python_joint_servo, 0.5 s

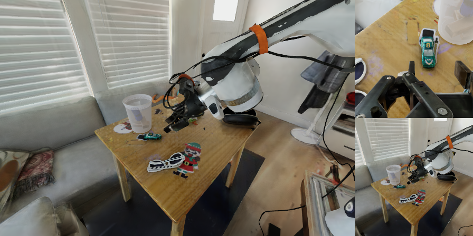R joints 21 7 -5 -123 76 167 95, 668 166 66, 63 40 -67, 54 -84 0, 58. Camera 384 514 376, 48 -70 -52, -82 -57 1
arm.servo_j([0.370, 0.125, -0.088, -2.143, 1.327, 2.921, 1.653])
arm.gripper.move(0.058)

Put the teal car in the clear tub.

arm.servo_j([0.361, 0.268, -0.081, -2.020, 1.408, 2.884, 1.548])
arm.gripper.move(0.059)
